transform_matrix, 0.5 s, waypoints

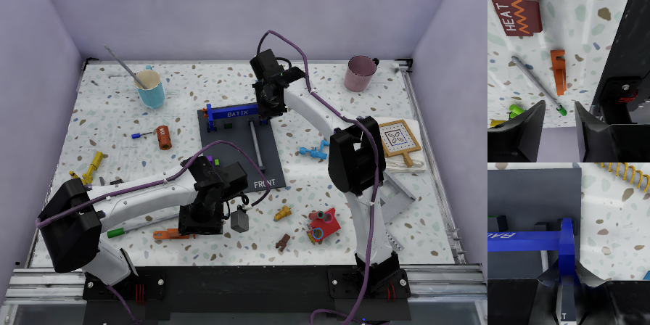R 464 -62 84, 48 8 -87, 15 -99 -1, 12. L 128 150 88, -3 13 -99, -100 0 3, 37. Camera -168 10 949, 48 0 -88, -1 -100 0
right matrix: 0.862 0.152 0.483 0.464 0.128 -0.988 0.083 -0.062 0.490 -0.010 -0.872 0.084; gripper: 0.012
left matrix: -0.004 -1.000 -0.029 0.128 -0.991 0.000 0.131 0.150 -0.131 0.029 -0.991 0.088; gripper: 0.037

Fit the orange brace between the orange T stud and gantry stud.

right matrix: 0.862 0.153 0.484 0.463 0.129 -0.988 0.083 -0.062 0.491 -0.009 -0.871 0.084; gripper: 0.000
left matrix: 0.025 -0.999 0.019 0.136 -0.886 -0.014 0.464 0.129 -0.463 -0.029 -0.886 0.071
